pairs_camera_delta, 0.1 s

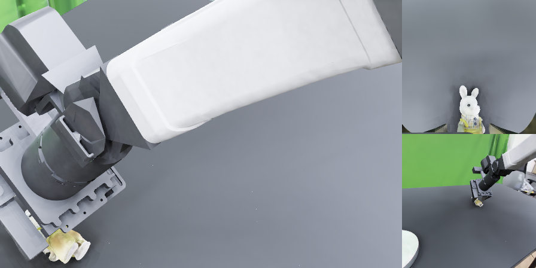R -144 94 600, -50 34 80, 63 -49 60, 61. Camera 475, 0 -79 -61

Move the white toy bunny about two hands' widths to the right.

position x=-1 y=+13 z=+11 rotation rx=-1.3 ry=-0.5 rz=-1.8 grip=-13
